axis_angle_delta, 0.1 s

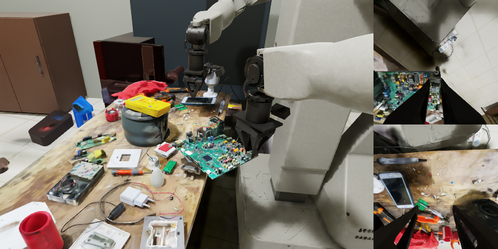R 400 -87 112, 1 0 -100, 18 98 0, 71. L 218 248 90, -1 3 -100, -66 75 3, 22. Camera 323 773 451, 11 -86 -49, -99 -13 0

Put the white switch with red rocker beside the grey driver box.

right position: 1.9 -9.2 1.4; rotation: 0.26 0.58 0.77 0.7; gripper: 7.2
left position: 0.7 -9.1 -0.6; rotation: -0.06 -0.08 -0.99 11.7; gripper: 0.0
